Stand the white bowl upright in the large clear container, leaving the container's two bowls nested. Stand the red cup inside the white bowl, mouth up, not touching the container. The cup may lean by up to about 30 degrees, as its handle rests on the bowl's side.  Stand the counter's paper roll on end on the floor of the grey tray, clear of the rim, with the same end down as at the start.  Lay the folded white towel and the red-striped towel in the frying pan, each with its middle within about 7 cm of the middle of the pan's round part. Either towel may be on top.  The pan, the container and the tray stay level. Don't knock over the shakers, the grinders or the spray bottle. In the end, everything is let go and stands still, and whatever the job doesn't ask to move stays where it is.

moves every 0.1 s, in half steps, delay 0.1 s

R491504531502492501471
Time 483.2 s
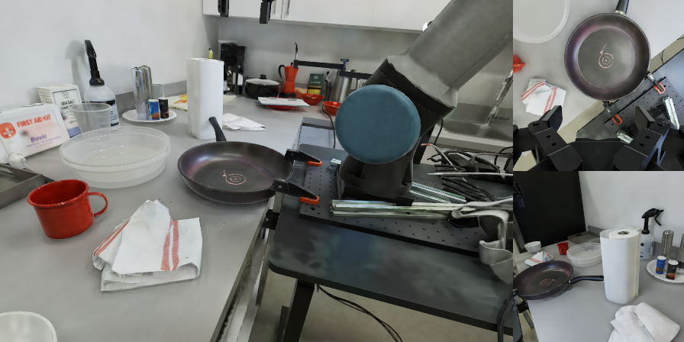C528 R493494395499600498582501557085

R483508563505482504471
R470514611508468506471
R458518651511456509490
R449522682512448510485
R444524701514442511500
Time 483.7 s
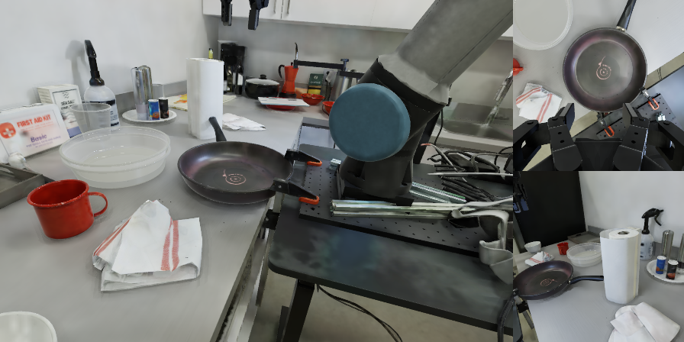C528 R490495406497600501575502566057

R441524714513440513500
R440526719512438514500
R441526721510436516500
R439528723510436516500
R439528723509436517500
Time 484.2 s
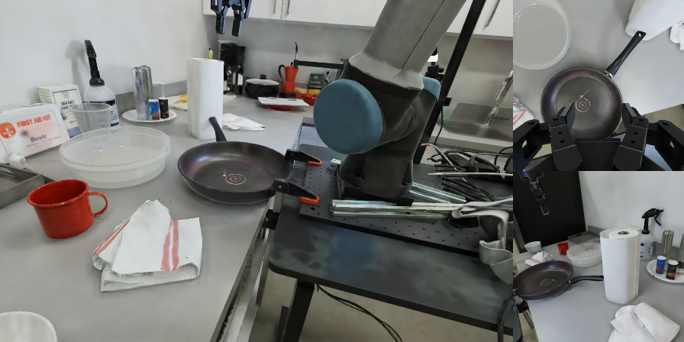C528 R481498434490599505554501584056

R439528723509436517500
R439528723506436518500
R439528723506436518500
R440528719503438518500
R442528713503440518500
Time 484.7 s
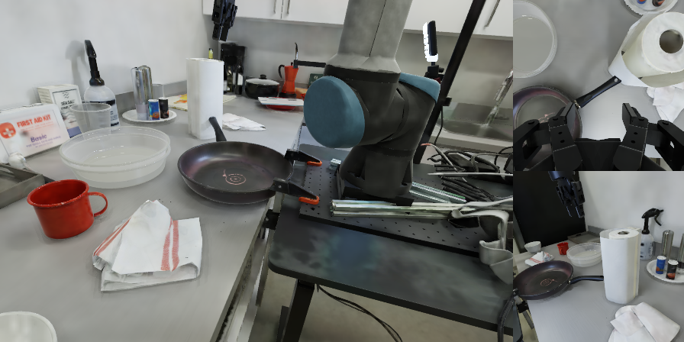C528 R471502471478598503519501598056

R446528695502444517500
R450526681500448516500
R457524656499456514500
R464522635498462512500
R472518606498474509500
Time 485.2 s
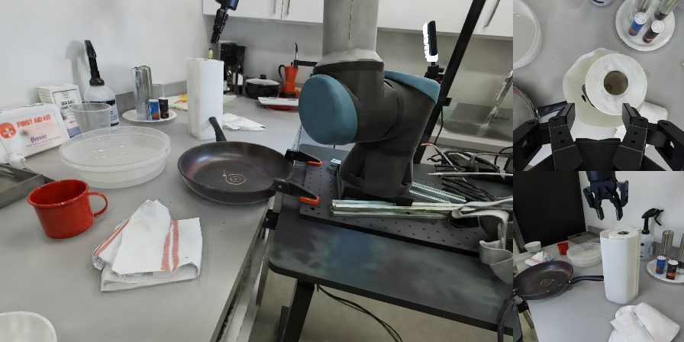C528 R463505498470595498492500600056

R479516583499484504500
R486512556499492502500
R494508533
R496506517
R498506509
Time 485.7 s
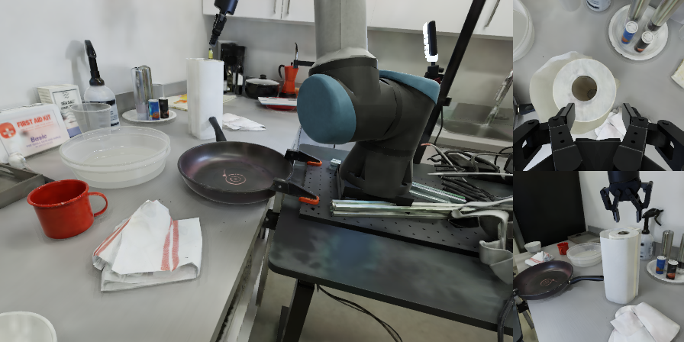C528 R459507511468594494481500598056

R500504503
R502504501
R502504501
hold
hold
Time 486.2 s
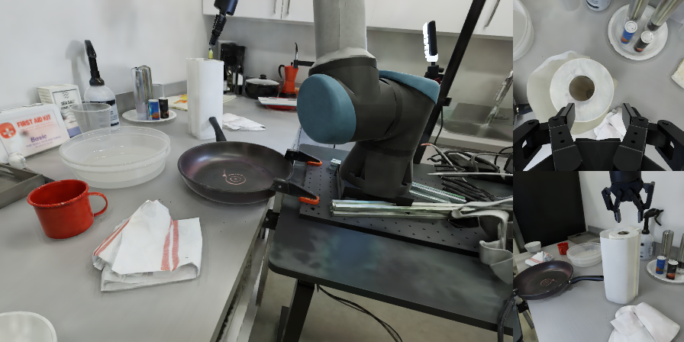C528 R459507512468594494481500598056

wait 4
R486522502
R472544503
R462566503
R455582502499500502500
R458586497
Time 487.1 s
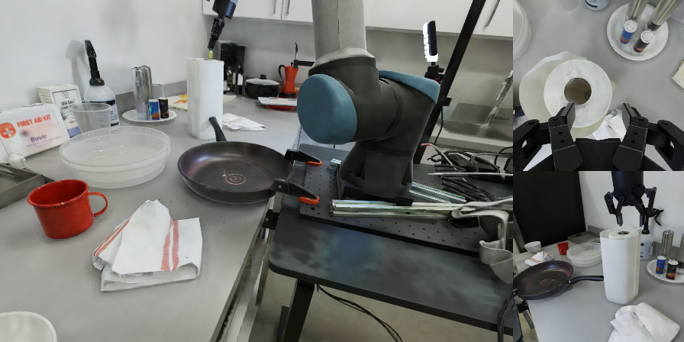C528 R457511513468594494481500598056

R463584496
R469572493
R475560493
R483542492
R488528493
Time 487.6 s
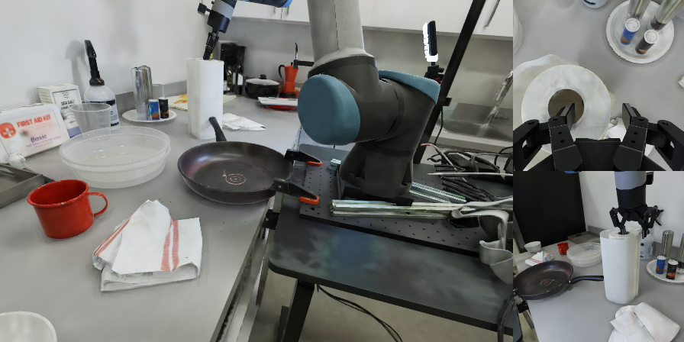C528 R452522514467594494482500598056

R492516494
R495510493
R495508493
R497506495
R497506495
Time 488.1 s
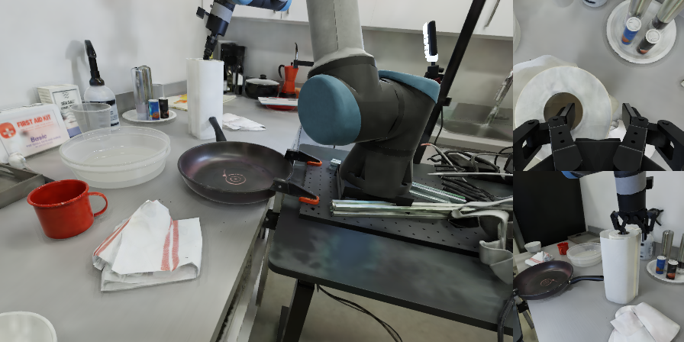C528 R451524513467594494481500598056

R498504496
hold
hold
hold
hold
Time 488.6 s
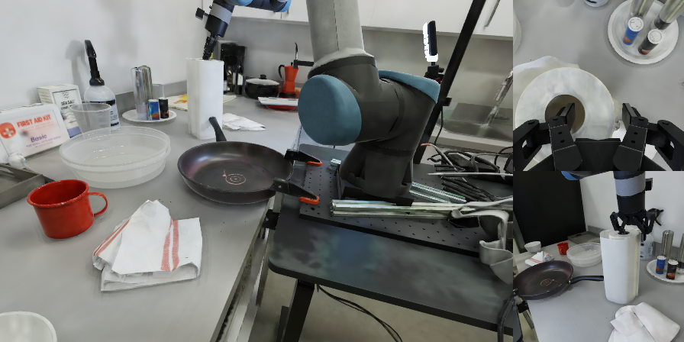C528 R451525512467594493481501598056

hold
R502498501500500500460
R502498501500500500460
R500498500500500500460
hold
R500496500500500500460
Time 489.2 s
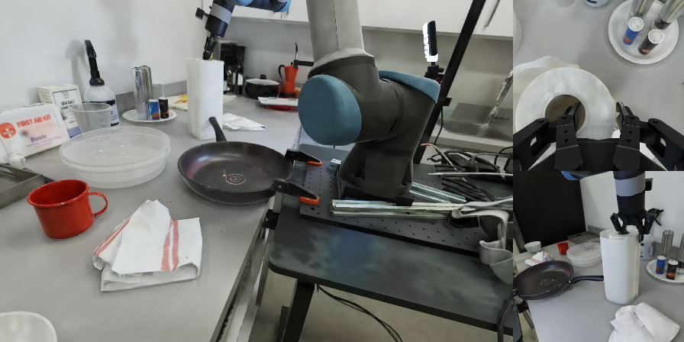C528 R451525512467594493481501598036

R500496500500500500471
R495494509500500500473
R492492517500500500473
R492466517500500500473
R492440514
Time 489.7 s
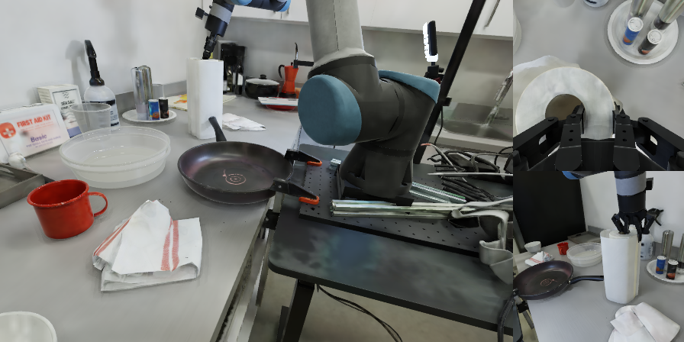C528 R450525513467594493481501598027

R495394509
R496356505500504500490
R496318499502508501490
R494292495502512501490
R477290468502514501490
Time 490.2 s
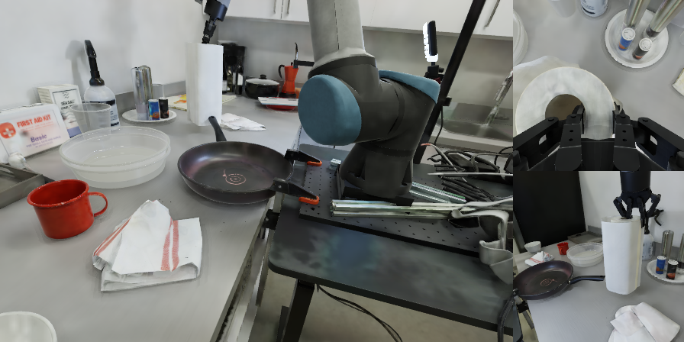C528 R450509514467594493483502598027

R459294442502514501490
R431338401503516500490
R407380369503516500490
R390430343503516500490
R379466328502516501490
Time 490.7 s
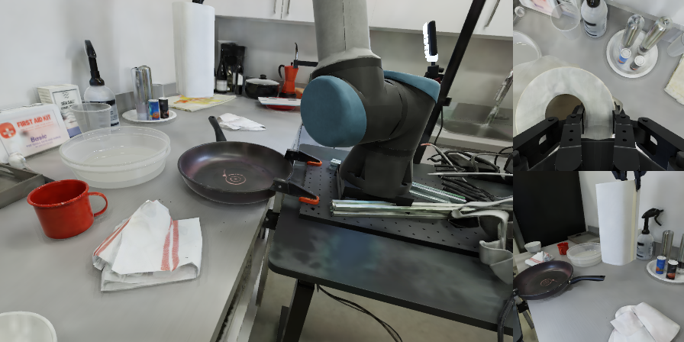C528 R442484504467594495490502600027

R373490319502516501490
R371506315502516501490
R370512314502516501490
R371516312502516501490
R371518312502516501490
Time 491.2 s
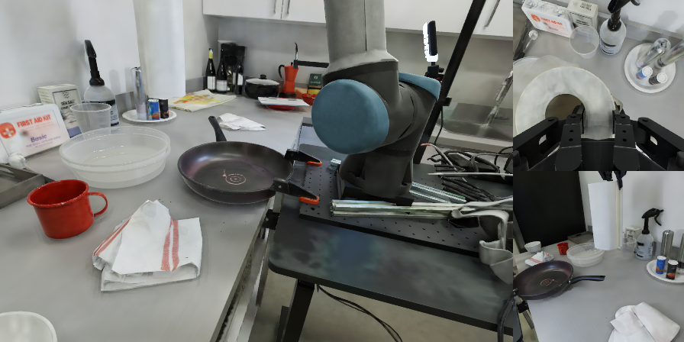C528 R423483478467594498499501600027

R371518312502516501490
R371518312502516501490
R370520314502516501490
R370524314500516500490
R370524314500516500490
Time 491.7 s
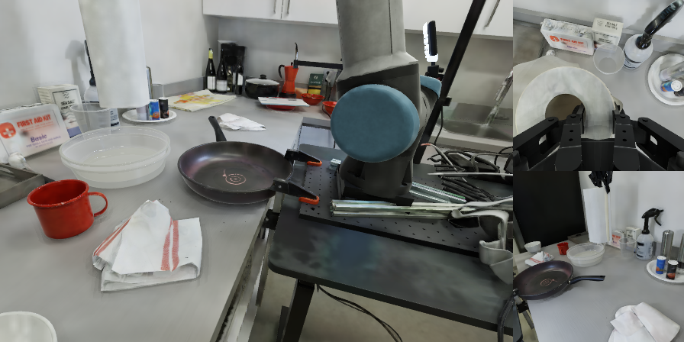C528 R405485453467594501506501600027

R367524314502516501490
R367522314502516501490
R367522314502516501490
R367522314502516501490
R367522314502516501490
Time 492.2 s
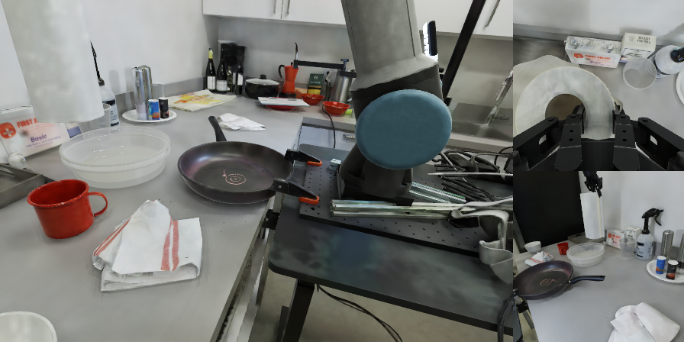C528 R383490422467594505516501599027

R367522314502516501490
R367524314502516501490
R368524313500516500490
R372540318500516500490
R377556324500516500490
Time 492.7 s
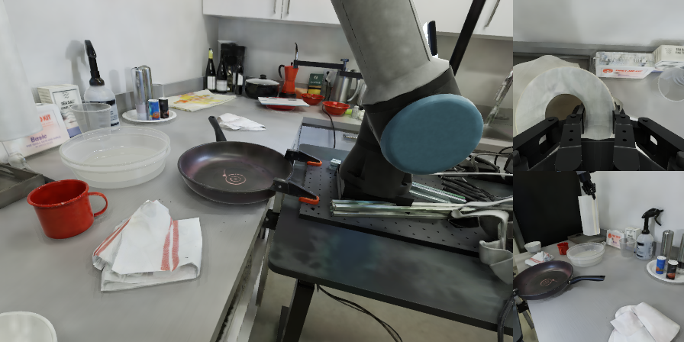C528 R363494395468594508524500597027

R395584349500514500490
R412606373500514503490
R437618409500512503490
R456624437500508503490
R473616460
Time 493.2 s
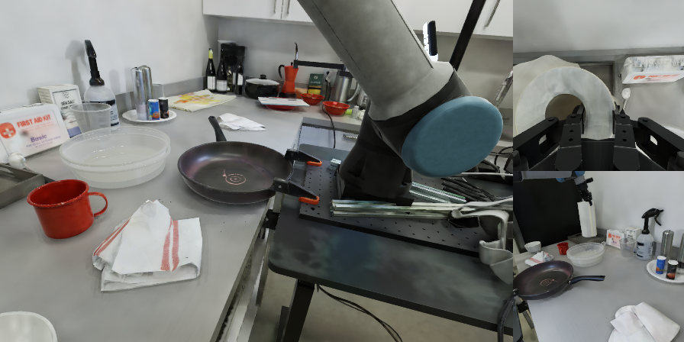C528 R349505374468594510530500595027

R485606478
R492588488
R495572493
R498548496
R500530497
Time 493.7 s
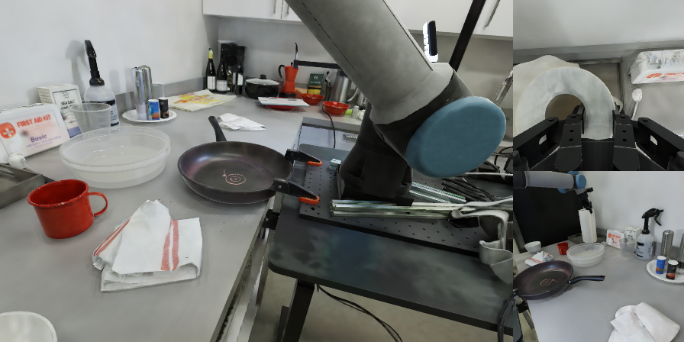C528 R346520370468594510532501595027

R500518497
R498510499
R498508499
R498504499
hold
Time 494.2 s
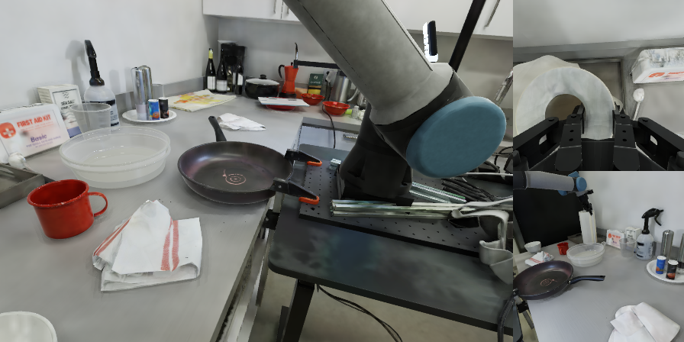C528 R346524369468594511532501595027

hold
hold
hold
R500498500500500500525
R500498500500500500525
R500498500500500500525
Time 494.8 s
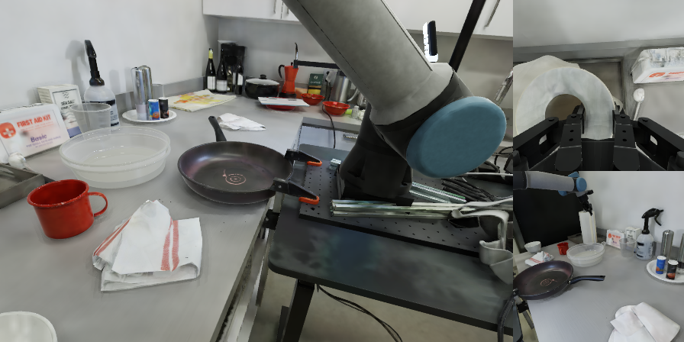C528 R346524369468594511533500595027

R500498500500500500525
R500498500500500500519
hold
R503476500
R504454498
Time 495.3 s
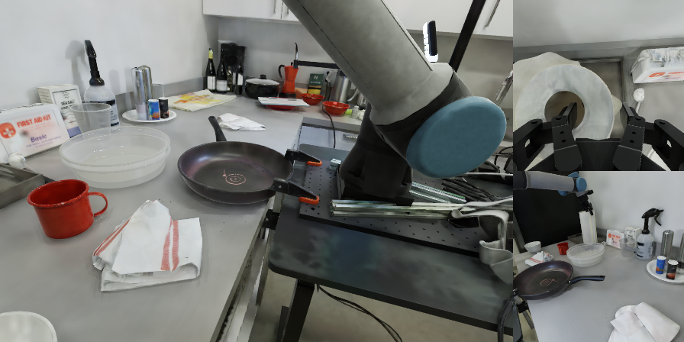C528 R346524369468594511533500595052

R510408498
R515366494
R552364467495498496500
R589372443492498494500
R625432418489496491500
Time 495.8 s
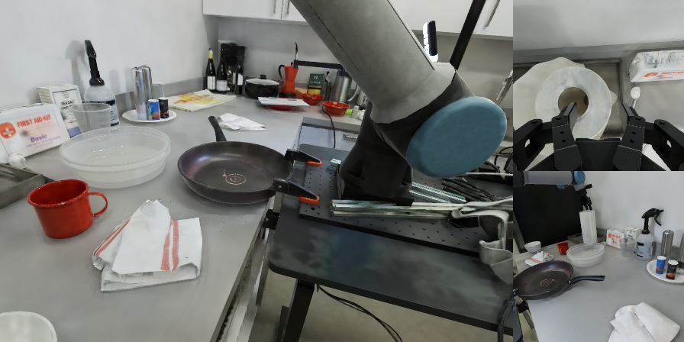C528 R348512368469594510532501595052

R650490400486496489500
R665540386484494487500
R672570381484494487500
R677588378486494486500
R678596376486494486500
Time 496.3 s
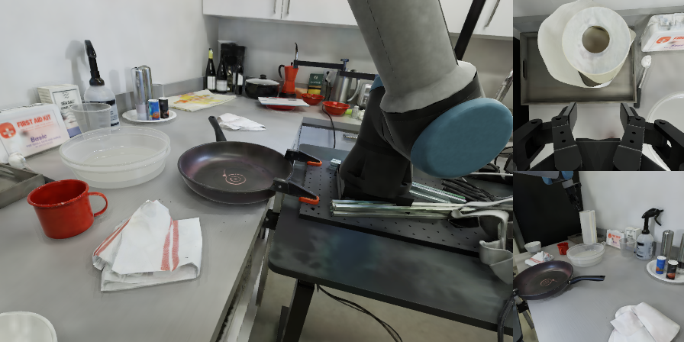C528 R369511353475597503530505595052

R680598378486494486500
R680600378484494487500
R680600378484494487500
R680600378484494487500
R678602376486494486500
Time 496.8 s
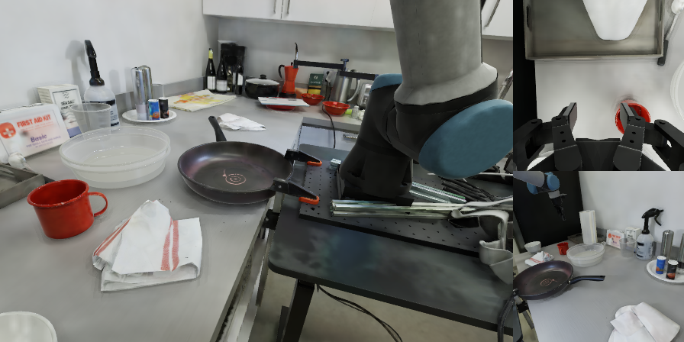C528 R396527335482598495528510595052

R678602376486494486500
R676600380486494486500
R673598383486494486500
R662590391487494487500
R650584400486494489500
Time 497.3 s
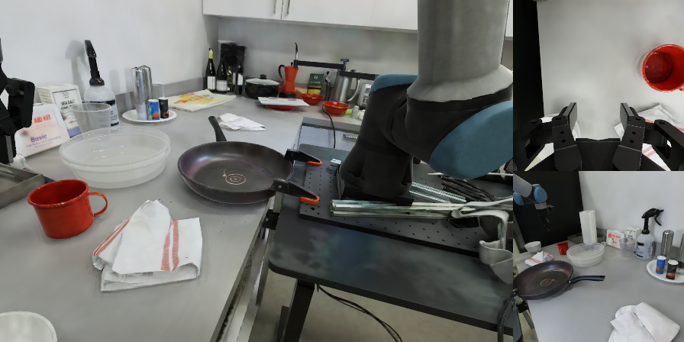C528 R422542316490599487526515595052

R628572413489496491500
R611562425491496492500
R589548440494498495500
R570536454
R548522469
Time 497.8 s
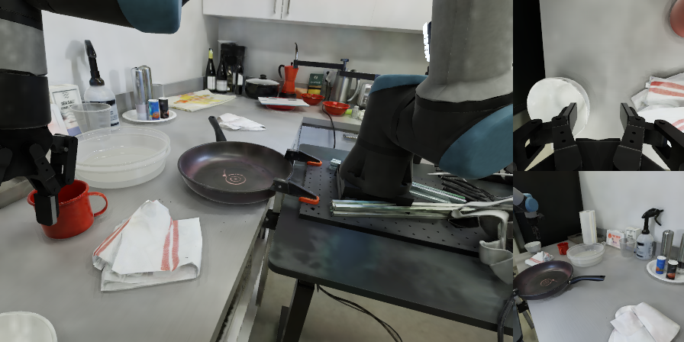C528 R440554303495598482525519595052

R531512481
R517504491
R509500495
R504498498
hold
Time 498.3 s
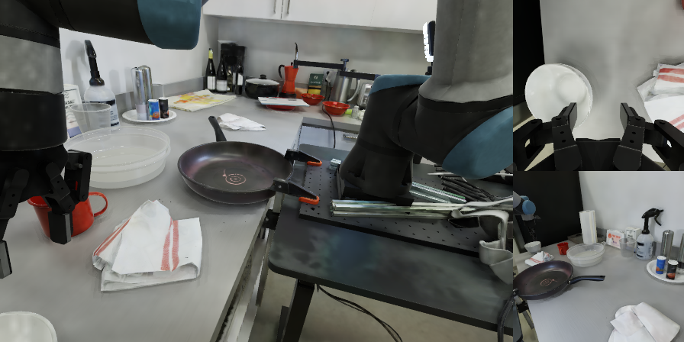C528 R445556300496598481525519595052

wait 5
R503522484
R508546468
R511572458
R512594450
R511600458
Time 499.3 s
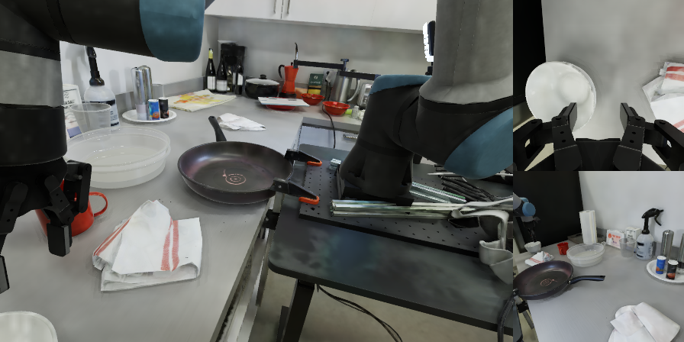C528 R446560297495598481524520595052

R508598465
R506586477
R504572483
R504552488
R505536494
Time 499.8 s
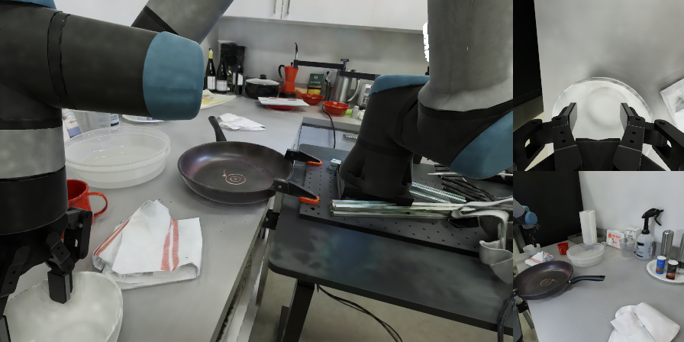C528 R446572292495598481524520595052

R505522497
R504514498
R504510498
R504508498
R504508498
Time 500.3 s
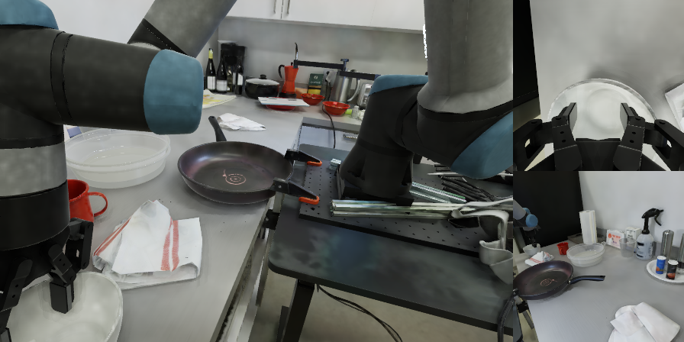C528 R446575292495598481525520595052

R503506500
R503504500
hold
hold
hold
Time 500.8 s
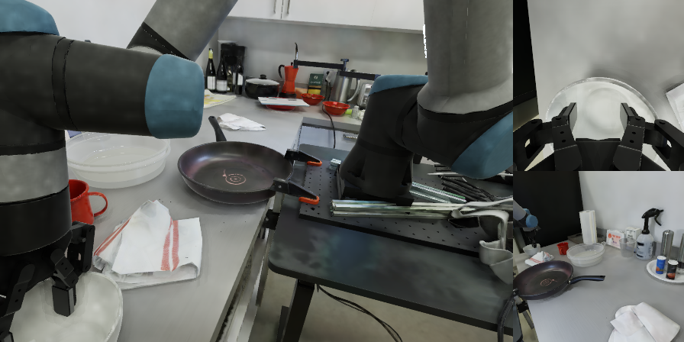C528 R447576292496598481524520595052

hold
R499470504499492502500
R499442507499486502500
R501408521499468502500
R501382534499454502500
R499400568499440502500
R498424598499432502500
R499482594499430502500
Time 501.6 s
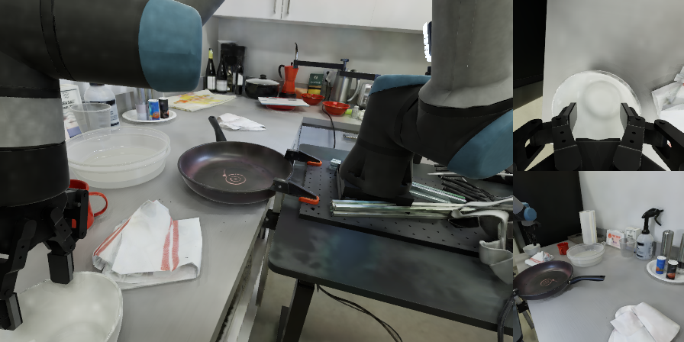C528 R447565296499598480507520598052

R500532580499430502500
R504564549497446500500
R504582524497462500500
R504576508498478499500
R501568498500488500500
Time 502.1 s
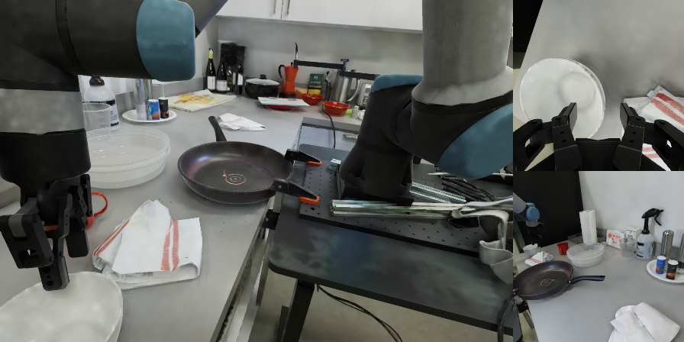C528 R448567306505598480477520595052

R500546497
R500530497
R501516498
R501508498
hold
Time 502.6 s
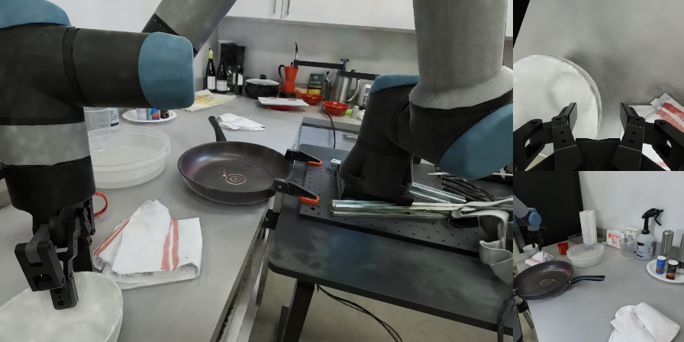C528 R448575306506598481473520594052

hold
hold
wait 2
R500500500500500500460
R500498500500500500460
R500498500500500500460
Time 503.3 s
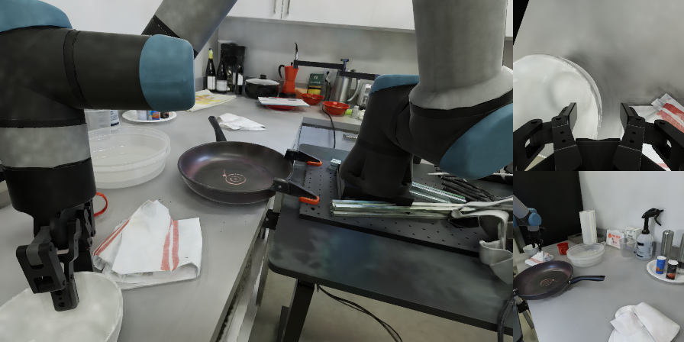C528 R448576306506598481472520594052

hold
R500498500500500500463
R500498500500500500476
R499470502500500500489
R499442502500500500489
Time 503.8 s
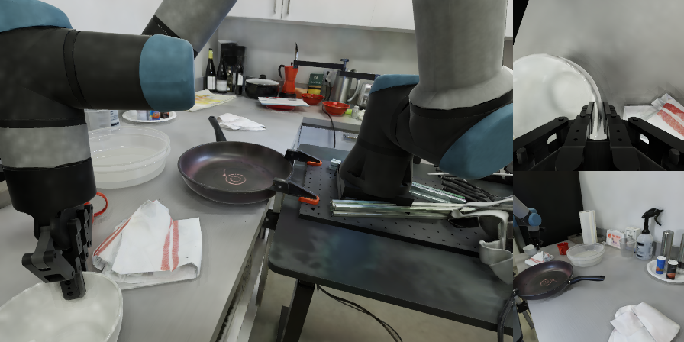C528 R448576306506598481472520594009

R495394509500500500494
R491352518499500502493
R477334558499502502493
R462330595
R447364642
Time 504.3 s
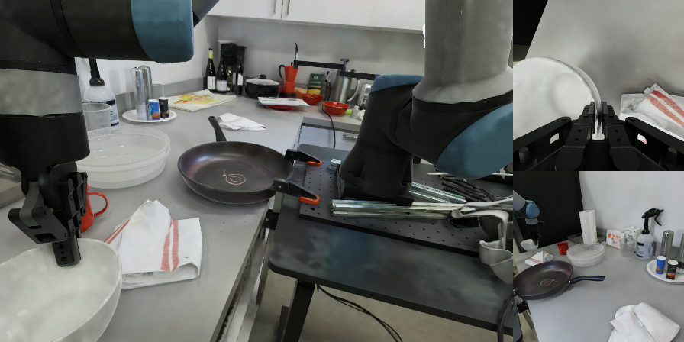C528 R448561308507598481472520594007

R438400676
R430436700
R426462715
R424478723
R424486726
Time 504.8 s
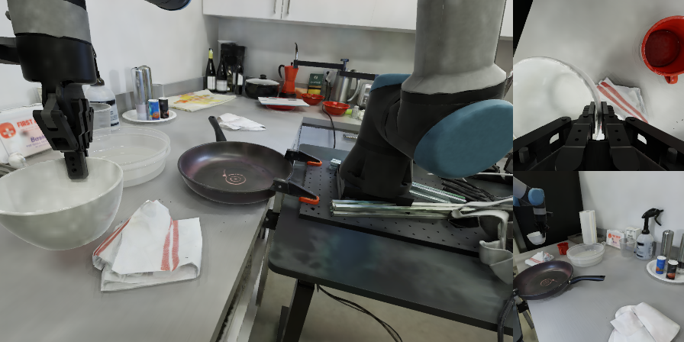C528 R440548330507598481473521594007

R424492729
R424494729
R423496730
R423496730
R425498732
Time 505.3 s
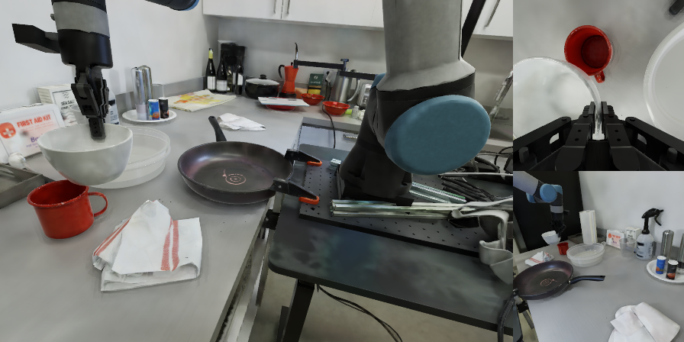C528 R429546364506598480473521594007

R425498732
R426504730
R427510729
R433536708
R441560689
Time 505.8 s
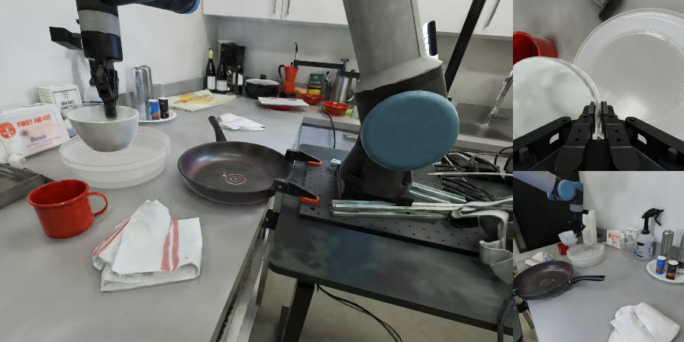C528 R418546397506598480473521594007

R454586647
R465604611
R477606574
R485602547
R490586528
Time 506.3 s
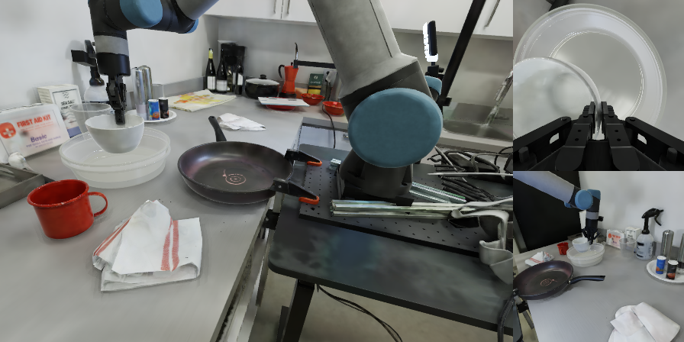C528 R411559421506598480473521594007

R493570518
R496548512
R498530509
R499518507
R501510506
